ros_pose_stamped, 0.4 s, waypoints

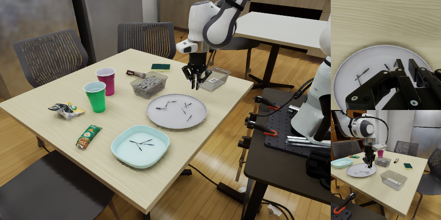R 467 -72 86, -1 1 -100, -100 9 1, 16. Camera 215 790 583, 35 -74 -58, -91 -42 -1
pose: {position: {x: 0.4667, y: -0.0715, z: 0.0862}, orientation: {x: -0.676, y: 0.737, z: 0.006, w: 0.000}}
gripper: {position: 0.0161}

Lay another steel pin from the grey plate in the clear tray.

pose: {position: {x: 0.4763, y: 0.0024, z: 0.0698}, orientation: {x: -0.849, y: 0.528, z: 0.000, w: 0.000}}
gripper: {position: 0.0156}
